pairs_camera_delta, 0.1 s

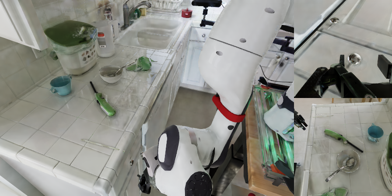R -16 274 647, -36 25 90, -30 88 -36, 60. Camera 537, 0 -75 -66

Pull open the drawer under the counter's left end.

position x=-10 y=-1 z=-2 rotation rx=+0.8 ry=-1.6 rz=+1.1 grip=+1
